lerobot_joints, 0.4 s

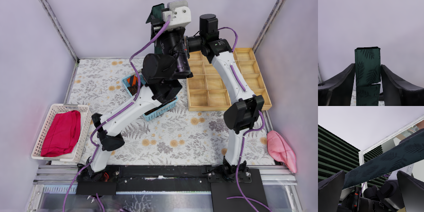R joints 18 115 124 -30 -83 107, 349 -9 459, -20 98 -3, -58 -14 -80, 83. L joints -61 120 143 35 -68 56, 333 4 605, 90 25 36, 26 -97 1, 40. Camera -171 -1 960, 50 2 -87, 1 -100 -2
{"right_j1.pos": 18.2, "right_j2.pos": 115.3, "right_j3.pos": 124.2, "right_j4.pos": -30.2, "right_j5.pos": -83.3, "right_j6.pos": 106.6, "right_grip.pos": 100, "left_j1.pos": -61.1, "left_j2.pos": 119.6, "left_j3.pos": 143.1, "left_j4.pos": 34.5, "left_j5.pos": -67.7, "left_j6.pos": 55.6, "left_grip.pos": 48}

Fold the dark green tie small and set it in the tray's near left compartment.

{"right_j1.pos": 19.3, "right_j2.pos": 117.1, "right_j3.pos": 127.0, "right_j4.pos": -33.6, "right_j5.pos": -83.3, "right_j6.pos": 105.9, "right_grip.pos": 0, "left_j1.pos": -61.0, "left_j2.pos": 119.3, "left_j3.pos": 143.1, "left_j4.pos": 35.6, "left_j5.pos": -68.4, "left_j6.pos": 54.2, "left_grip.pos": 29}
